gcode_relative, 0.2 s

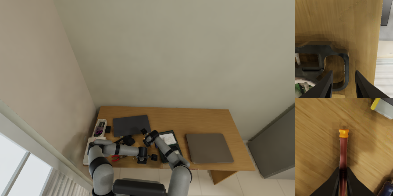R 447 -9 19, 20 16 -97, 66 -75 1, 9. L 295 21 40, 7 1 -100, -100 1 -7, 29. Camera -97 -23 1209, 67 4 -75, 9 -100 2

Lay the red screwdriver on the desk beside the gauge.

T1 G91 G1 X-0.5 Y0.5 Z7.7 A0.0 B0.0 C0.0 S0.0
T2 G91 G1 X-3.7 Y19.0 Z20.8 A-0.1 B0.1 C0.0 S30.5
